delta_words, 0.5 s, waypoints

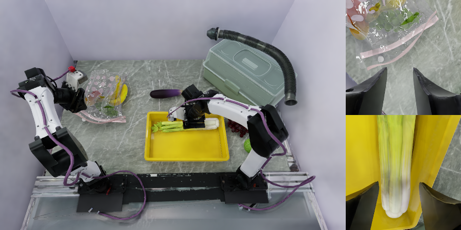R 120 872 485, -22 96 17, -13 -20 97, 60. L -371 736 486, 40 76 52, 80 -1 -60, 39. Camera 942, 1 86 51, 100 -1 0

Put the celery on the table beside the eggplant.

R right 3 down 46 tipnear 1 ccw 1 tipleft 1 close 1 L right 0 open 1
